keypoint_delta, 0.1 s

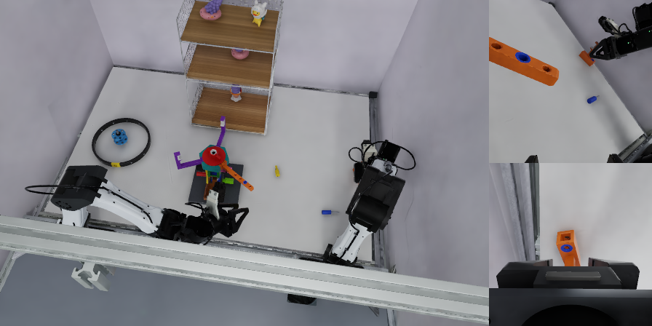R 417 1152 695, 1 86 50, -100 1 0, 44. L -6 1031 497, 76 26 60, 63 -52 -57, 43. Camera 1202, 1 84 54, 100 -1 0

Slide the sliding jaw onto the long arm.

R499501499504502498495501498 L500502500503500495497503501
